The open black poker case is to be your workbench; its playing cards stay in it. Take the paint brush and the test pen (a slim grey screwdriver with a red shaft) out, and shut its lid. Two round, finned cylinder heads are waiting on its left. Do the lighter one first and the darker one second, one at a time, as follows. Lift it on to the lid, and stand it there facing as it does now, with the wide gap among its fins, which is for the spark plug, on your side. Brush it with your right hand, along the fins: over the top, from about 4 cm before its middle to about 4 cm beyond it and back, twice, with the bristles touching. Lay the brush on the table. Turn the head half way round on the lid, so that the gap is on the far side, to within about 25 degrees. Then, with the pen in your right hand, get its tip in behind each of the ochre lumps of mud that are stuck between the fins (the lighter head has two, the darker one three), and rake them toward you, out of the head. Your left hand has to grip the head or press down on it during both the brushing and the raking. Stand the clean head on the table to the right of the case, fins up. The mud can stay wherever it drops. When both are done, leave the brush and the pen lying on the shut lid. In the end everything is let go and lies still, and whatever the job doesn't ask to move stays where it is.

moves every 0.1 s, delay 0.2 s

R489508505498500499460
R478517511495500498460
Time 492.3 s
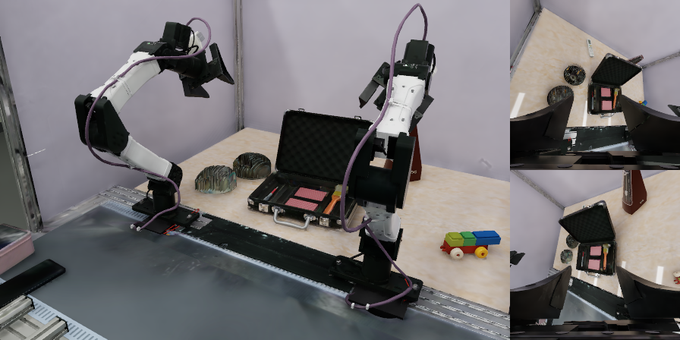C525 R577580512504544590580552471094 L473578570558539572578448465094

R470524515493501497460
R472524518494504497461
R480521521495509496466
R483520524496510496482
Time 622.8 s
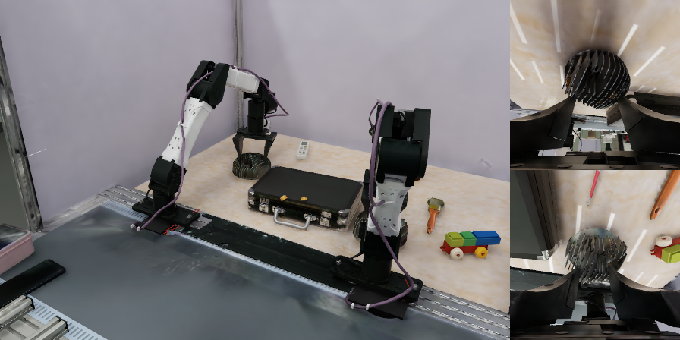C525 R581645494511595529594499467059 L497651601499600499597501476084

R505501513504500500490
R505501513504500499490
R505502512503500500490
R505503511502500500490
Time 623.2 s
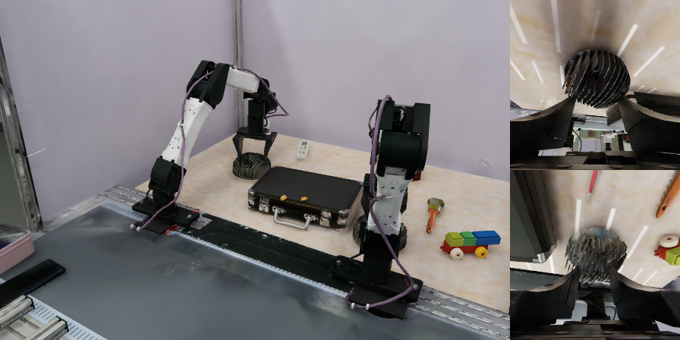C525 R581648494510596525595499467059 L497651601499600499597501476084

R504503511502500500490
R504503511502500500490
R504500511504500500490
R505498512505500499490
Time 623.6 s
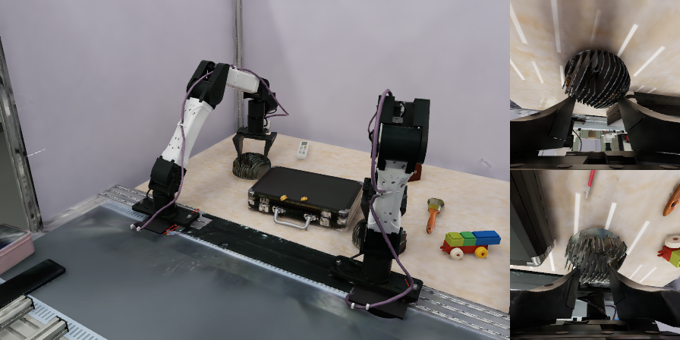C525 R581650493508598520595499468059 L497651601499600499597501476084

R504498512505500499490
R504498512505500499490
R505498512505500499490
R504498512505500499490
R504498512505500499490
R504498511505500499490
R503498510504500500490
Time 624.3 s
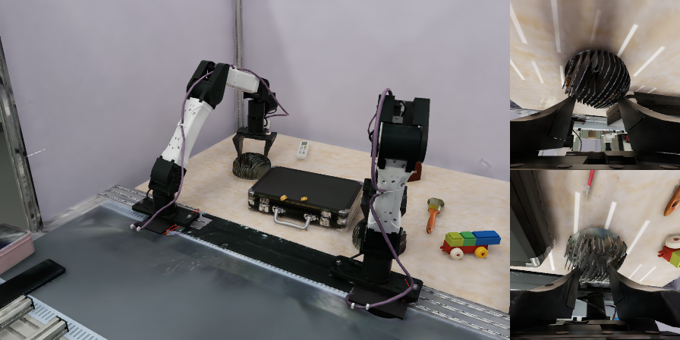C525 R581650493508598520595499468059 L497651601499600499597501476084

R503499509504500500490
R501499507503500500490
R500499505
R499499503
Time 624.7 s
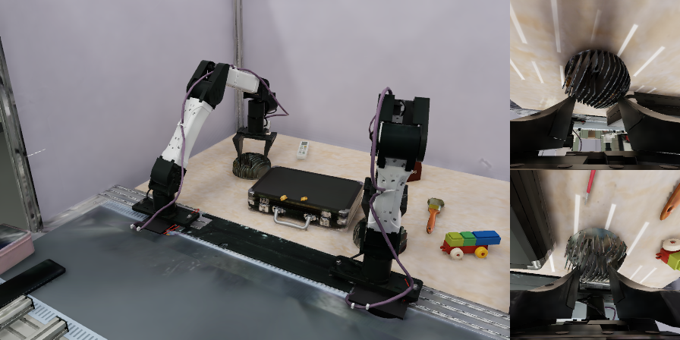C525 R582650495509597522594499467059 L497651601499600499597501476084

hold
R498499499
R498500497
R498500497
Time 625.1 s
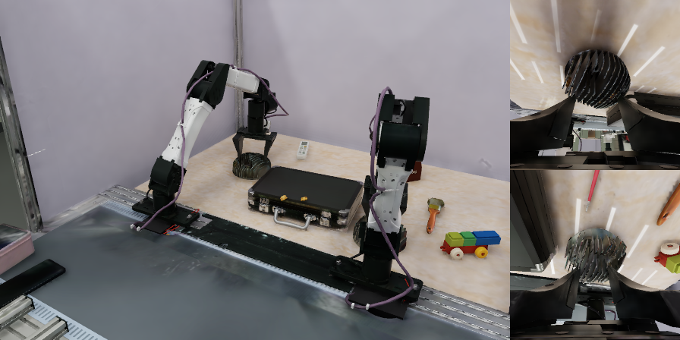C525 R582650497509597524595499467058 L497651601499600499597501476084

R498500497
R498500497
R499500497
R499500497
R499500497
R499500497499500500514 L500500500501500500460
R499500497499500500512 L500500500501500500460
R499500497499500500511 L500500500501500500460
R500500497 L500500500501500500460
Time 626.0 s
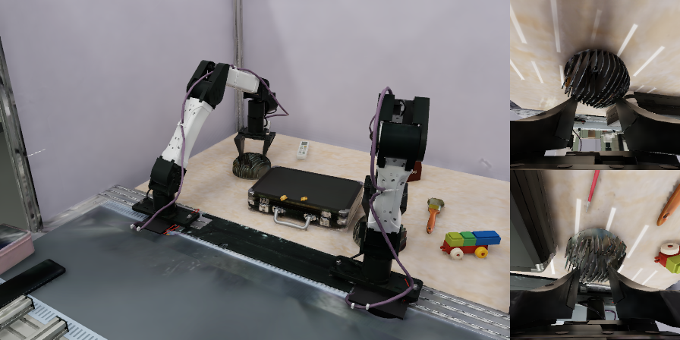C525 R582650497508597525595500468069 L497651601499600498597500476074

R501500496 L500500500501500500460
R501500497
R501491498502501498500
R501483499506501498500
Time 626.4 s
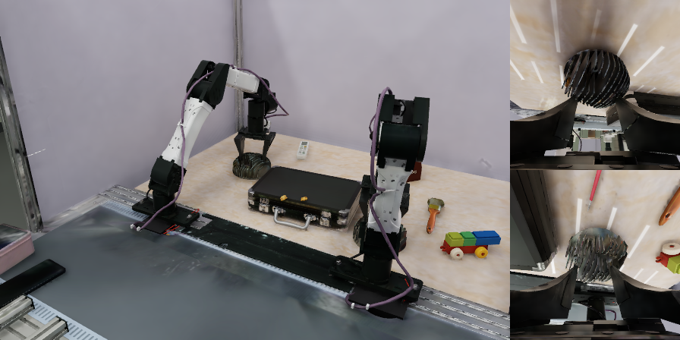C525 R582650496508597524595500468070 L497651601499600498597500476074

R501475500510500497500
R502471501511500496500
R502470502510500496500
R502471503509500496500
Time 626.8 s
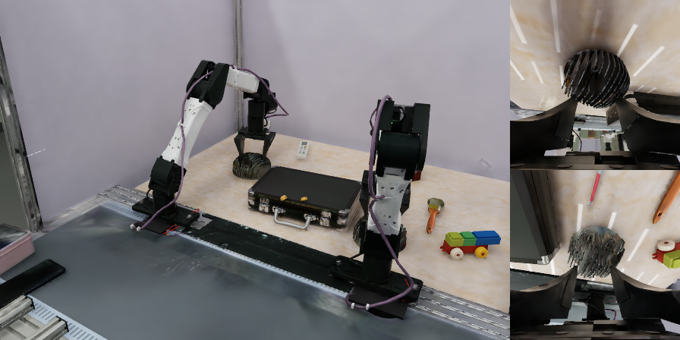C525 R582644496511594533595501468070 L497651601499600499597500476074

R515476508511501495500
R528481513514502493500
R533486516513502493500
R539486523516501492500
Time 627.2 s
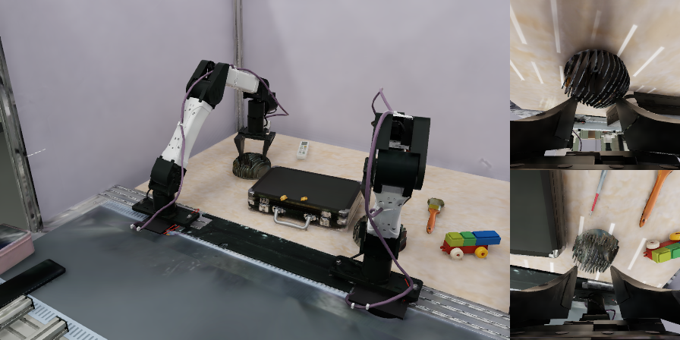C525 R584636496515589542594501466070 L497651601499600499597500476074

R540486527517499491500
R543485530519498490500
R545486531519498489500
R546487532520497489500
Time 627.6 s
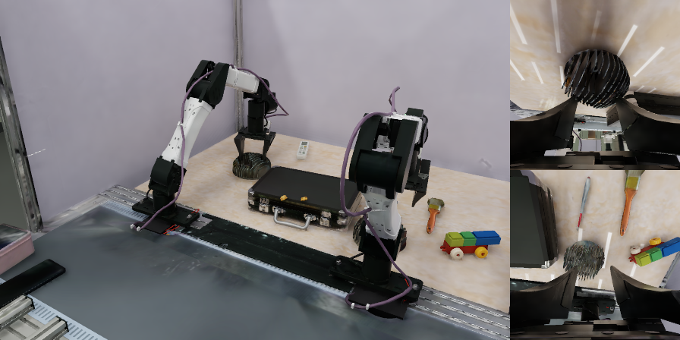C525 R596633500524582552591499460070 L497651601499600499597500476074

R545489531519497489500
R545489531519498488500
R545488531520498488500
R545487531520498488500
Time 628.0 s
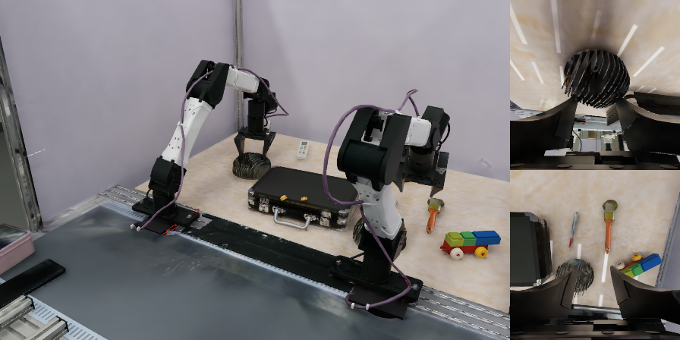C525 R609629506531570564590499457070 L497651601499600499597500476074

R544494529519499488500
R541501527519498488500
R528516521514498490500
R519523515509497492500
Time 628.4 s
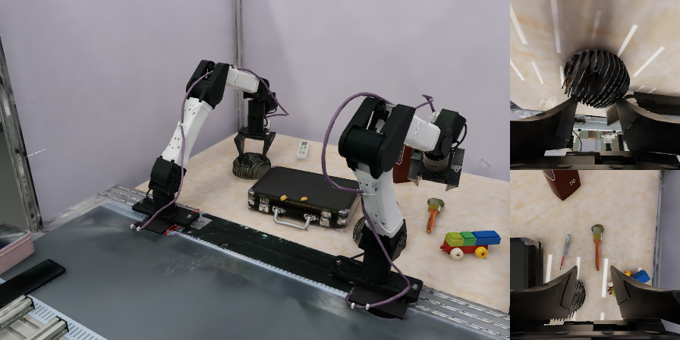C525 R621629512537558573589499455070 L497651601499600499597500476074

R511523512506497493500
R509511510506498493500
R508510508505498494500
R507509507504498494500
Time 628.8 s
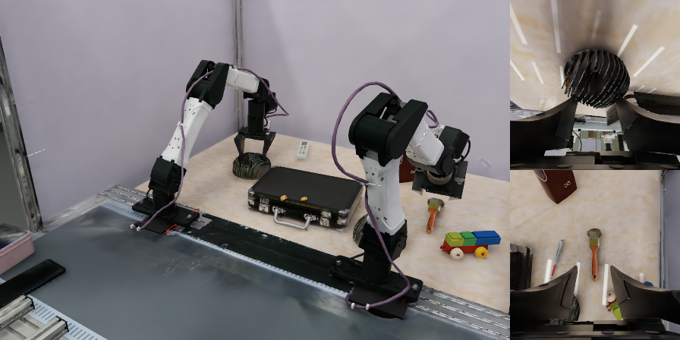C525 R624638514538555575589499455070 L497651601499600499597500476074

R505513505503498496500
R503515503502499497500
R502513503502499497500
R503510503502499496500
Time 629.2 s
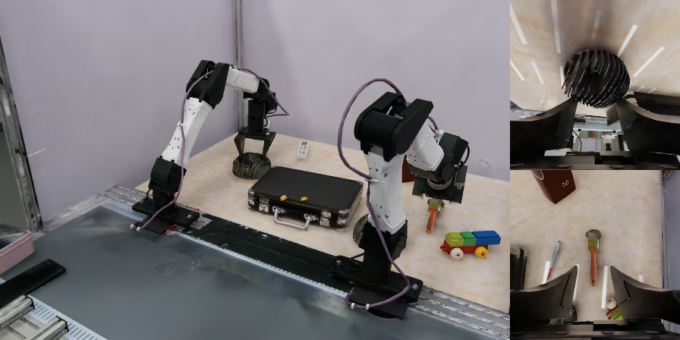C525 R625641515538553576590498456070 L497651601499600499597500476074

R503509503502499496500
R503510502502499497500
R502510502502499497500
R502508502502499497500
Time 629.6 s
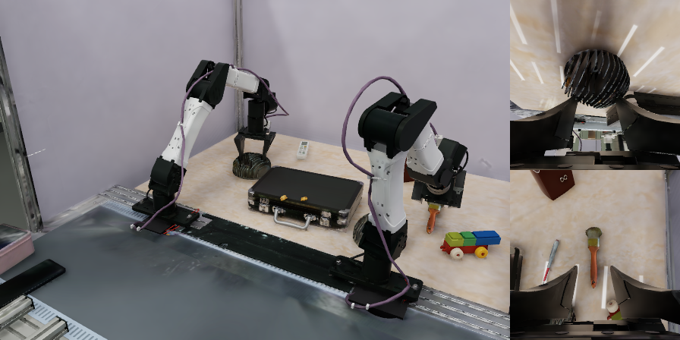C525 R625644515539553576590498456070 L497651601499600499597500476074

R502505502502499497500
R502502502502499497500
R502501502501499497500
R501502501501499497500
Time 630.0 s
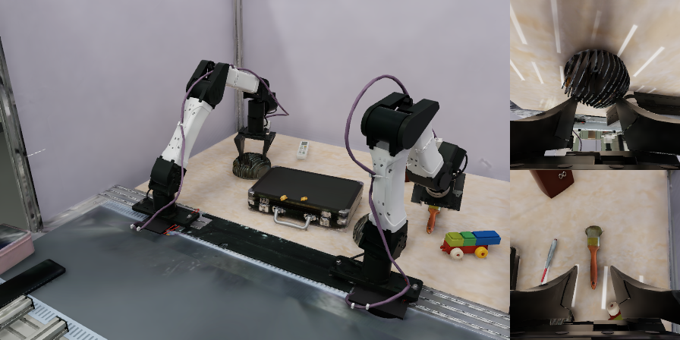C525 R625645516539552576590498456070 L497651601499600499597500476074

R501502501
R501503501
R500502500
hold
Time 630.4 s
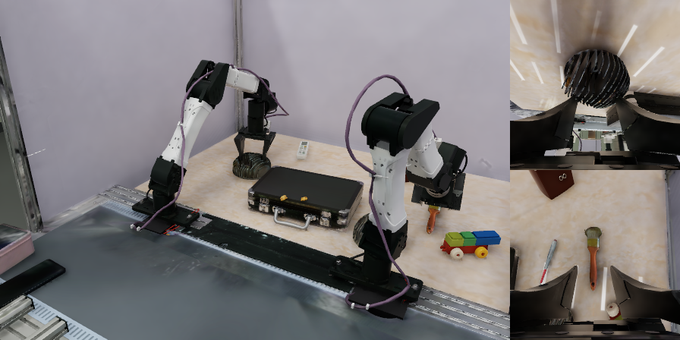C525 R625646516539552576590497456070 L497651601499600499597500476074

hold
hold
hold
hold
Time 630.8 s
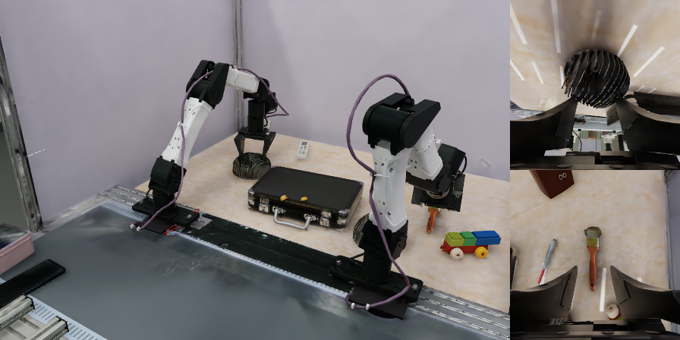C525 R625646516540551577590496456070 L497651601499600499597500476074

hold
R500500500500500501463 L499485499
R500500500500500501463 L498470497
R500500500500500501474 L498470497
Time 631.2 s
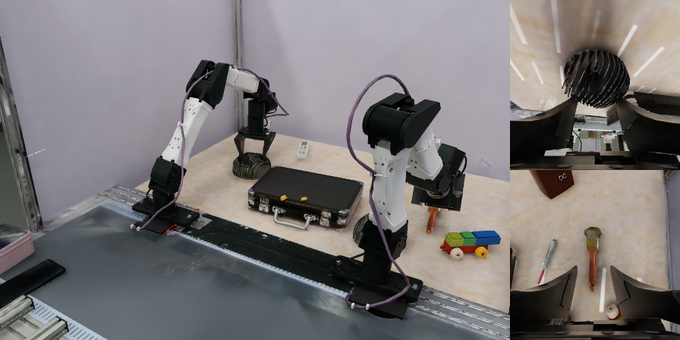C525 R625646516540551577590496456059 L497651601499600499597500476074

L498456497
L498444496
L496433494
L495441493499499498490
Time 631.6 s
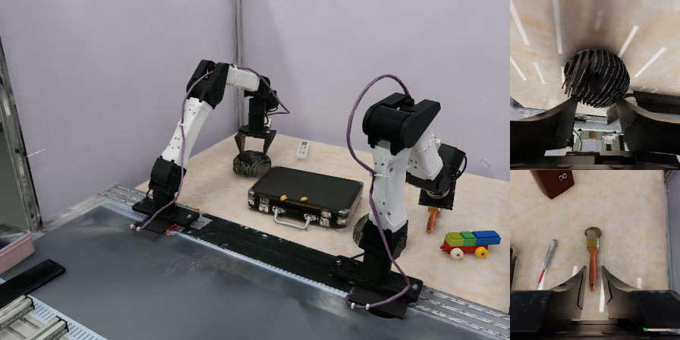C525 R625646516539551577590496457033 L497647601498600501597502476074

R500511501498500503500 L498445481
R500521502496501504500 L500448470497499499490
R501522502496501504500 L500451469497499499490
R502520503497501503500 L508455464499499497490
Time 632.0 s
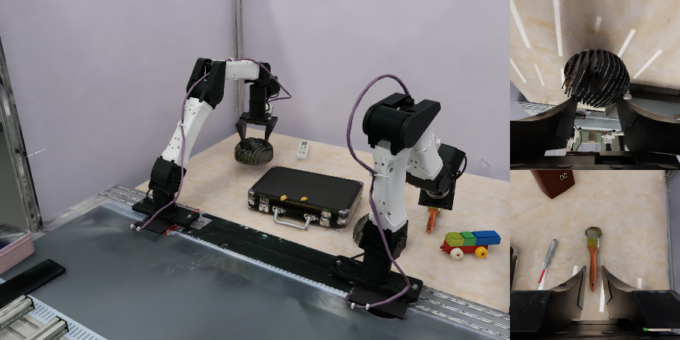C525 R625648516538553576590497457033 L499637601499600502597502476074

R506512504499501501500 L513460459500498495490
R507511505500502500500 L515465456501498494490
R506511505500502501500 L517471451500498494490
R506510506500501500500 L519476452499497494490
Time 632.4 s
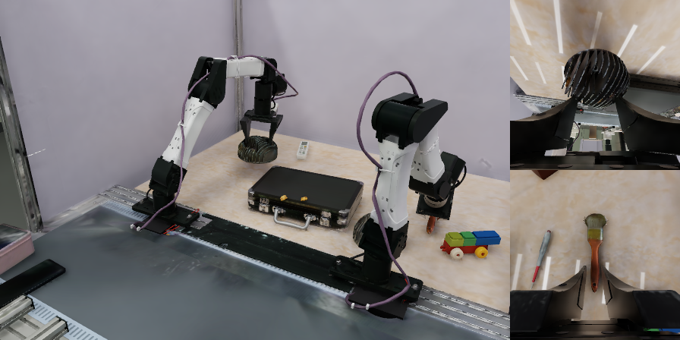C525 R624655515535558573590500457033 L503633593498600501597502474074

R506508505500501500500 L520479456499496494490
R507504505 L522480458500496493490
R505502504 L522479458500496493490
R503502503 L521478458500496493490
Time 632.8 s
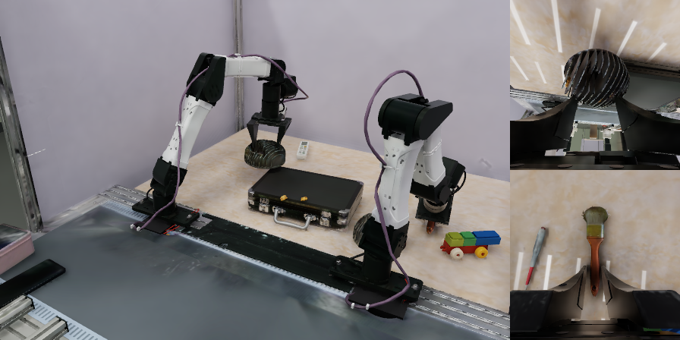C525 R624659515534559573590501457033 L510632578499600502596502473074

R502502503 L521477458500496493490
R502502503 L521478457500495493490
R502502502 L520478458499495493490
R503502502 L521479458499495493490
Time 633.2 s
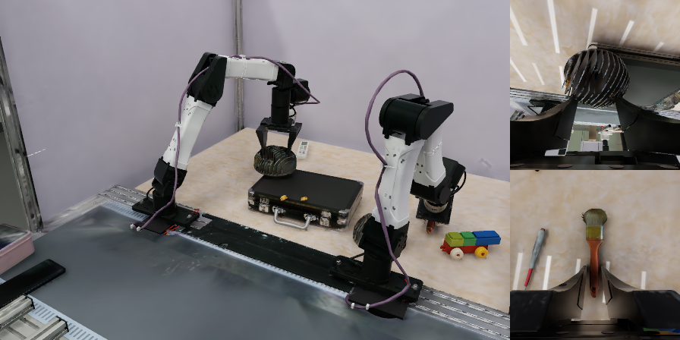C525 R625659516534559573590501457033 L517632565501600503596500472074

R502502500 L520479460499496493490
R501502499 L518479464499496494490
R500502498 L513479473499496494490
R499502498 L508482482498495496490
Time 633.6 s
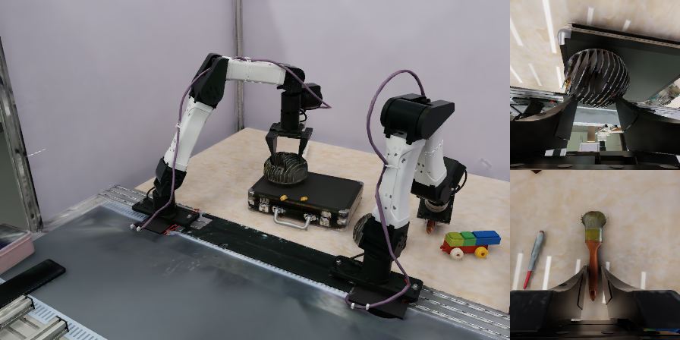C525 R626659516535559573590501457033 L525632552503600503596498472074

R499502498 L505486488498495497490
R499502499 L503491493498496499490
R499502499 L502495497497497500490
R499502499 L501495498497498500490
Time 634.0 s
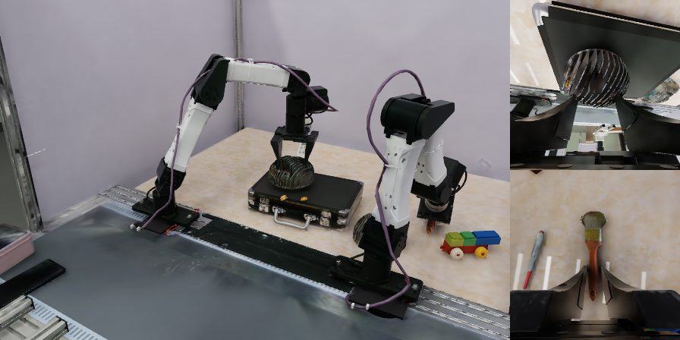C525 R626659516535559573590501457033 L527632547503600503597498474074

R499502499 L501498498497498501490
R499502499 L500500498497499502490
R499502499 L500501498497499502490
R499502499 L500502498496499502490
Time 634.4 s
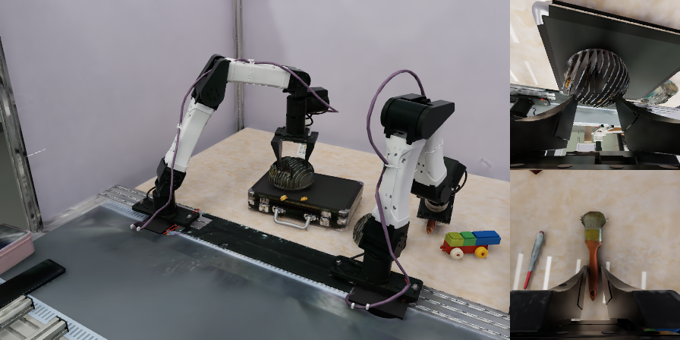C525 R626659516535559573590501456033 L527633547502600503597499475074

R499502499 L500501497496499502490
R499502499 L500502497496499502490
R499502499 L500502497496499502490
R499502499 L500501497496499502490
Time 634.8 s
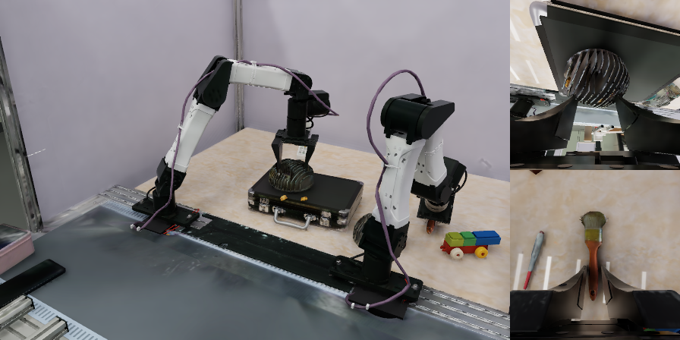C525 R626659517535559573590501456033 L527634547501600503597500475073

R499502499 L500501497496499502490
R499502499 L500501497496499502490
R499501499 L500501497496499502490
R499501499 L500501497496499502490
R499502499 L500501497496499502490
R499501499 L499501498497499502490
R499501499 L498500498498499502490
R499502499 L498500498
R499501499 L498500498
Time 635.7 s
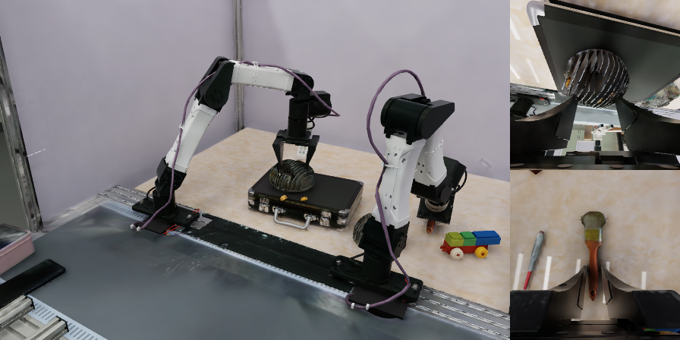C525 R626659517535559573590501456033 L527635547500600502597501476073

L498500499
L498501499
R499501499500500500467 L498501499499500500514
R499501499500500500467 L498500499499500500511
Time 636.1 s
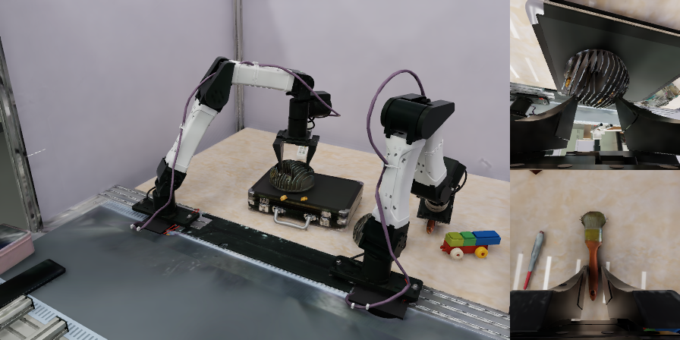C525 R626659517535559573590501456033 L528635547500600501597501476073

R498501500500500501480 L498500499499500501511
R497501500500500501482 L498501501
R497501500500499501482 L499501502
R497501500500499501482 L500501503
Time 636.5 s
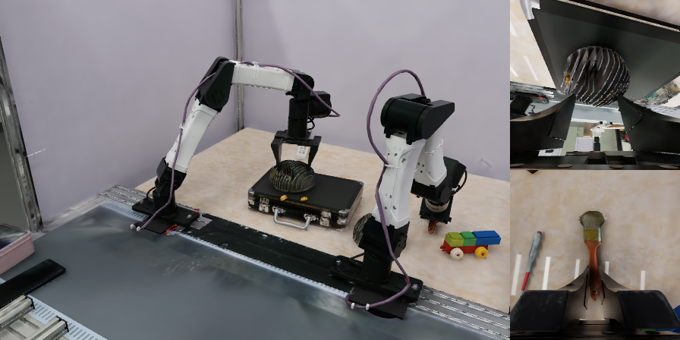C525 R626659516536559572589500455019 L527634546499600498597500476084

R497501500 L501492503503500497500
R498501500 L501484503504500494500
R498487500502500498490 L501475503504500492500
R498473500504500496490 L501467503505500489500
R498461501503494496490 L501462503506501487500
R503450504502489494490 L501460504506501486500
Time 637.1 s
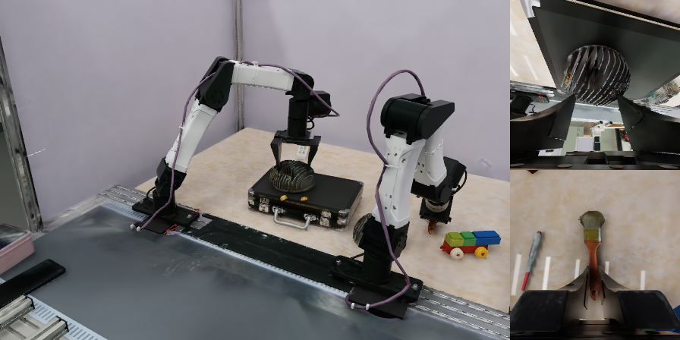C525 R626659516536560572590500455019 L527633546500600499597499476084

R508443509501481492490 L502469506501507485500
R514438514500476491490 L503479509496512484500
R512439513499473491490 L505488511492518483500
R505443510497471492490 L505492513490521482500
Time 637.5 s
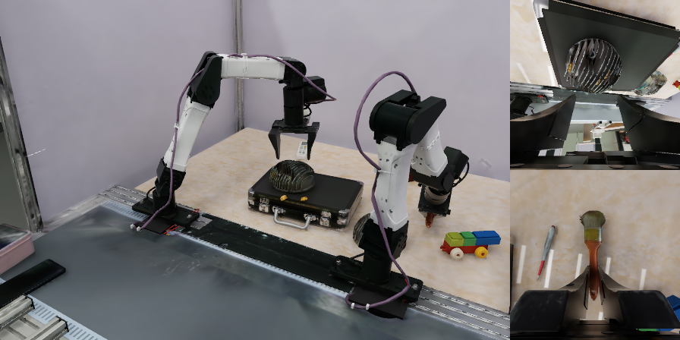C525 R624650515526564572594501466018 L527624546512599499596488473084

R495449506496470493490 L507491512490523480500
R489454502496469494490 L509490508489525479500
R482461497496469494490 L510491507489526479500
R477466494496469495490 L510493507489527479500
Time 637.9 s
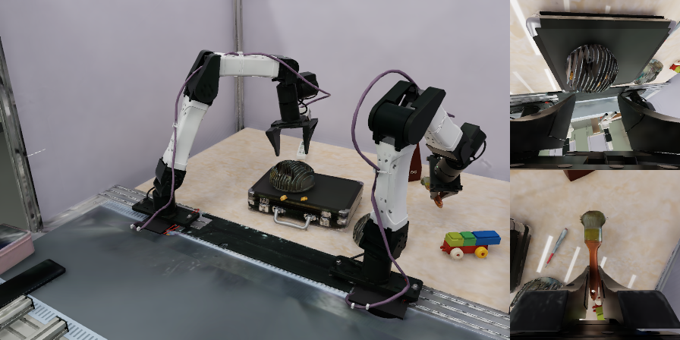C525 R624637517509569571599498490018 L527623551523596485589473462084

R472471493496469495490 L512494508488526479500
R469471493496469496490 L512493508488526479500
R468471494497469496490 L511490507488526478500
R467471495497469496490 L508489506488526478500
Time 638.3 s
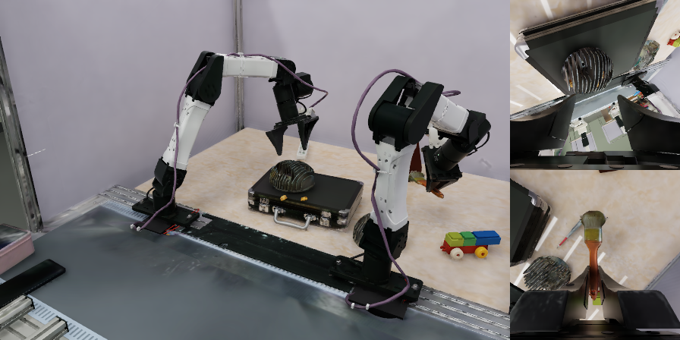C525 R616632513491577564599500515018 L529624554531589468575456450084

R470472495498471496490 L506489504488525480500
R474475496499474496490 L504489503489522482500
R480478497500478496490 L502490501490519484500
R489482499502485496490 L500490497492514487500
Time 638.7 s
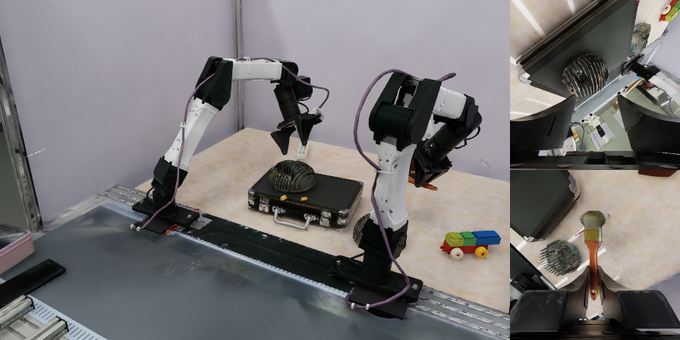C525 R605626510474581552591503541018 L531624558536580452556441442084

R493483501503487496490 L499489496494509490500
R496484502504489495490 L500489496496506492500
R498483504504489495490 L502489497497504493500
R498483505505490495490 L503491499498503494500
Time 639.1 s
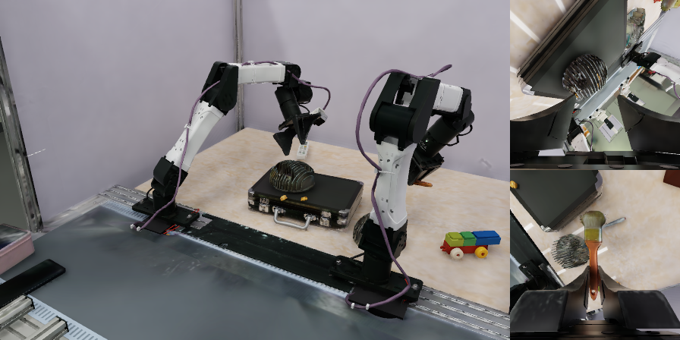C525 R600624508466583545585507552018 L531623558535575444546434441084

R499484505504491495490 L503493499498502495500
R499485505504491495490 L503495500499501496500
R499485505504491495490 L502497500499500497500
R502486506505493495490 L501498501
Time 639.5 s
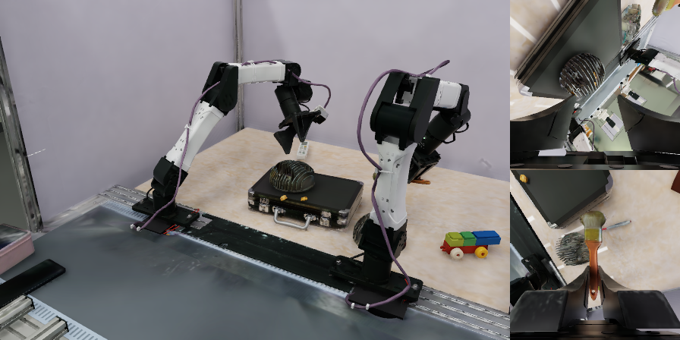C525 R597623507463584540581508558018 L531622557537573442543432441084

R504487507506495495490
R506488508507497495490
R507488509507497495490
R507488509508497495490
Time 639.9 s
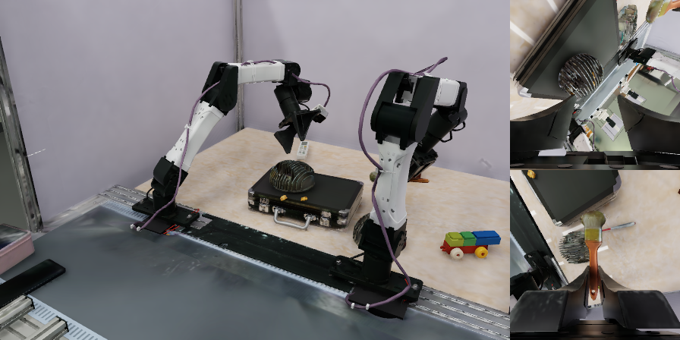C525 R596622506461584537579509561018 L531621557538572442542431441084

R507488509508498495490
R506490509507498495490
R505492507506499496490
R503493505505499497490
